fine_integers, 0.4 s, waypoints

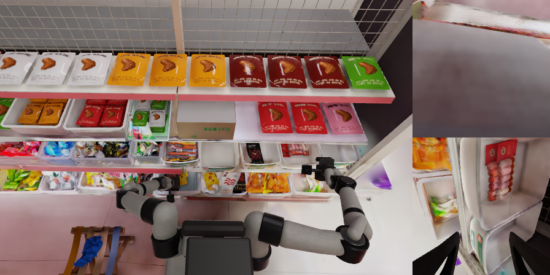R 383 -508 414, 62 0 -79, 79 0 62, 59. L 415 237 62, 36 -2 -93, -11 99 -7, 63. Camera -156 21 1486, 54 1 -84, 3 -100 1
38320,-50806,41427,18359,18407,6346,5893,41466,23673,6173,-1754,27687,-614,6296

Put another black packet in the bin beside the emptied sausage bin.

38316,-50811,41432,18352,18390,6340,6044,37567,18826,14671,291,28109,882,5634
